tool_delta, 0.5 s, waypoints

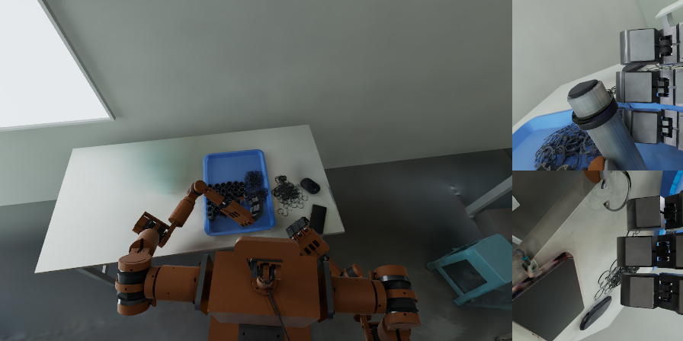R 214 1374 518, 6 85 53, -14 53 -83, 32, tips -132 -55 130, -137 -97 126, -108 -119 125, -85 -144 113. L -49 1334 711, 23 10 97, 96 -20 -21, 26, tips -135 63 125, -126 99 122, -98 121 122, -74 144 110. Camera 1399, 0 83 56, 100 0 0

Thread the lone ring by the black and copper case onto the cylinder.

R486439482499500499499t499501501i500500500r499499500 L500500500500500500499t500499501i501500501m501499500
